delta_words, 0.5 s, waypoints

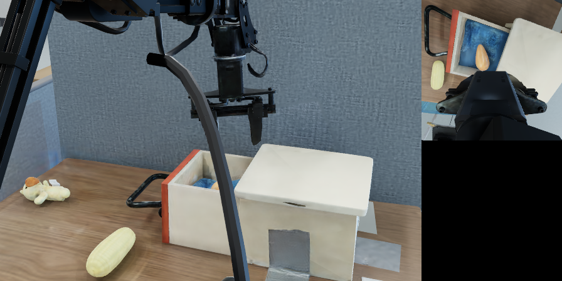R 29 240 608, 7 99 -10, 100 -8 -3, 42. Camera 389, 0 38 93, 100 0 0

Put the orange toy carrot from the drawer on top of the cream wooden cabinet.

R left 24 down 18 away 10 tipnear 4 ccw 15 tipright 1 open 1
